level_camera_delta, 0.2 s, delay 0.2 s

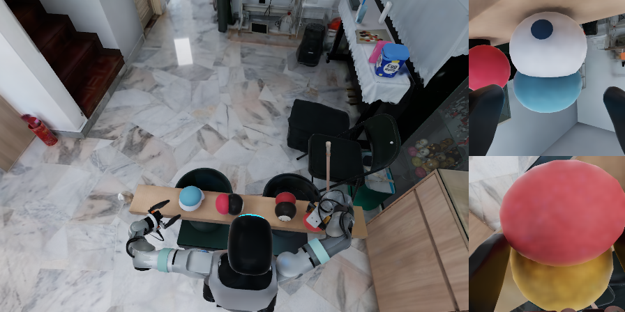R 363 992 371, -1 100 -1, -72 0 70, 75. L -252 995 404, 67 35 65, -67 -10 74, 75. Camera 1869, 1 82 57, 100 -1 0

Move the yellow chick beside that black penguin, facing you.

R501482501500501500485 L500500500500500500500
